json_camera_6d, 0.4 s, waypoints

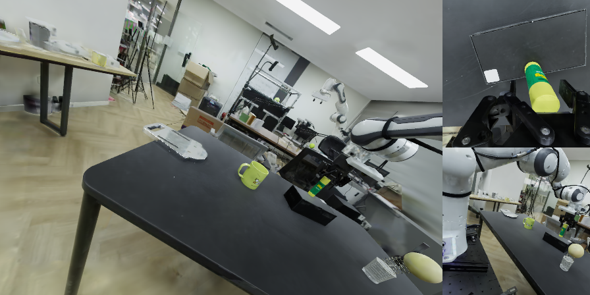R 483 177 676, -47 79 39, -86 -52 2, 60. Camera 306, 48 -80 -36
{"arm": {"position": [0.483, 0.177, 0.676], "rotation": [-0.223, 0.326, -0.919, -0.855, -0.518, 0.024], "gripper": 0.060}}

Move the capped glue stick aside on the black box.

{"arm": {"position": [0.483, 0.174, 0.673], "rotation": [-0.226, 0.321, -0.920, -0.855, -0.518, 0.029], "gripper": 0.060}}
